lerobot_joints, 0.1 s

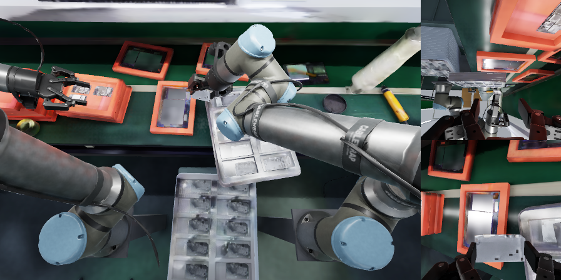R joints -42 -105 -116 -24 104 48, 463 44 131, 12 46 -88, 7 -89 -46, 73. L joints -39 -99 -109 -116 53 -24, 416 410 198, 7 -87 -49, 100 8 0, 63. Camera 64 5 751, 34 1 -94, 1 -100 0
{"right_j1.pos": -42.5, "right_j2.pos": -105.1, "right_j3.pos": -115.6, "right_j4.pos": -23.8, "right_j5.pos": 104.3, "right_j6.pos": 48.1, "right_grip.pos": 84, "left_j1.pos": -38.7, "left_j2.pos": -98.8, "left_j3.pos": -109.0, "left_j4.pos": -115.9, "left_j5.pos": 53.4, "left_j6.pos": -24.4, "left_grip.pos": 72}

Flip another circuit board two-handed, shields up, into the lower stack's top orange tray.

{"right_j1.pos": -37.9, "right_j2.pos": -117.4, "right_j3.pos": -103.6, "right_j4.pos": -9.6, "right_j5.pos": 112.5, "right_j6.pos": 57.8, "right_grip.pos": 72, "left_j1.pos": -38.7, "left_j2.pos": -98.8, "left_j3.pos": -109.0, "left_j4.pos": -115.9, "left_j5.pos": 53.4, "left_j6.pos": -24.4, "left_grip.pos": 71}
